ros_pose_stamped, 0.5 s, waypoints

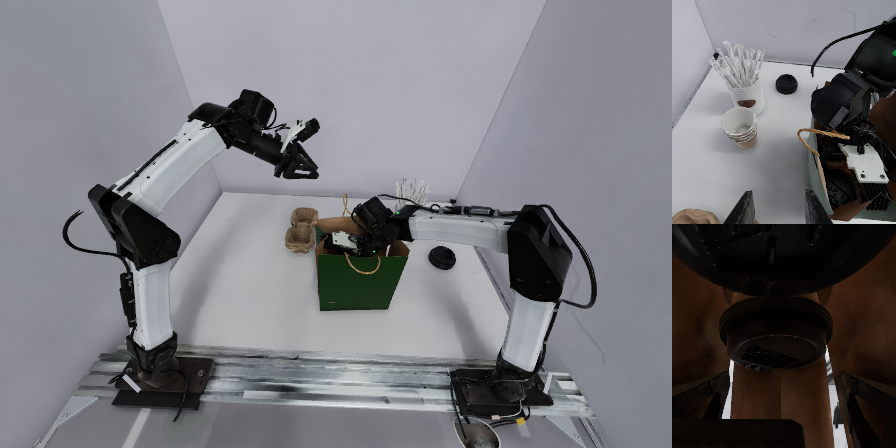R 246 -2 142, -11 67 -73, -99 -11 5, 82. L 365 73 380, 11 -85 -51, -99 -14 1, 30. Camera -177 12 696, 74 0 -67, 3 -100 3
right_pose: {position: {x: 0.2457, y: -0.0016, z: 0.1417}, orientation: {x: -0.687, y: 0.628, z: 0.288, w: 0.226}}
right_gripper: {position: 0.0821}
left_pose: {position: {x: 0.3651, y: 0.0735, z: 0.3797}, orientation: {x: 0.658, y: -0.567, z: 0.370, w: 0.329}}
left_gripper: {position: 0.0305}

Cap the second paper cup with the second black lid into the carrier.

right_pose: {position: {x: 0.2468, y: -0.0011, z: 0.1438}, orientation: {x: -0.688, y: 0.626, z: 0.285, w: 0.230}}
right_gripper: {position: 0.0413}
left_pose: {position: {x: 0.3650, y: 0.0733, z: 0.3798}, orientation: {x: 0.658, y: -0.567, z: 0.370, w: 0.330}}
left_gripper: {position: 0.0296}
